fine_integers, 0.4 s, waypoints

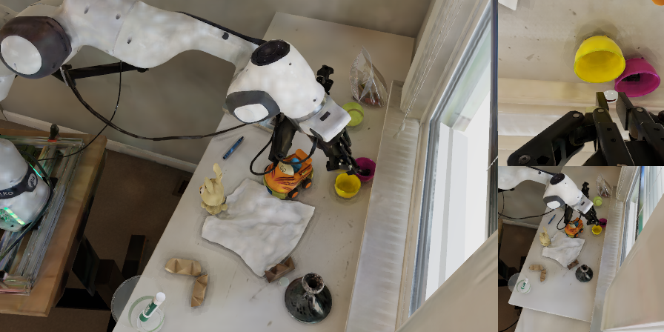R 855 -33 86, 56 -8 -82, 15 99 0, 17. Camera 656 -590 822, -3 60 -80, 100 5 0
85493,-3304,8615,1923,25308,-544,1657

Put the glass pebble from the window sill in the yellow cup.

85658,-4202,4191,2062,25343,-629,0
